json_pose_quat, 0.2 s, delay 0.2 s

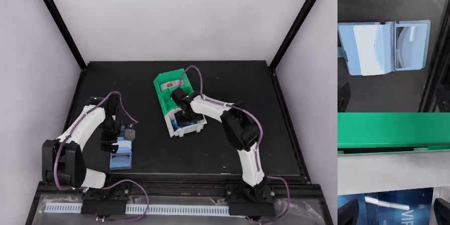R 344 -58 36, 22 -5 -97, 28 -95 11, 75. L 188 273 114, -15 0 -99, -99 -6 15, 86. Camera -170 11 970, 51 3 -86, 2 -100 -2
{"right": {"position": [0.344, -0.058, 0.036], "rotation": [0.040, 0.983, 0.147, 0.107], "gripper": 0.075}, "left": {"position": [0.188, 0.273, 0.114], "rotation": [0.053, 0.727, -0.682, -0.053], "gripper": 0.086}}

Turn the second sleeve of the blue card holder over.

{"right": {"position": [0.344, -0.057, 0.032], "rotation": [0.041, 0.983, 0.147, 0.103], "gripper": 0.076}, "left": {"rotation": [0.052, 0.727, -0.682, -0.054], "gripper": 0.087}}
